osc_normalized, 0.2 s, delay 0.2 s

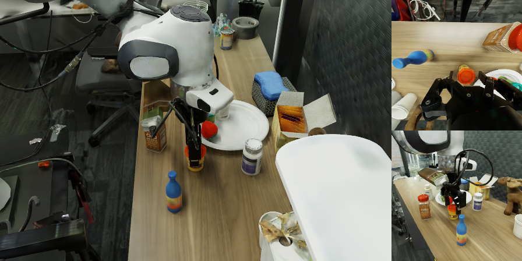R 550 -103 48, 0 0 -100, 15 99 0, 73. Camera 428 -697 635, 16 74 -65, 98 -22 -1

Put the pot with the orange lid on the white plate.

[0.000, 0.000, 0.000, 0.000, 0.000, 0.000, -0.76]
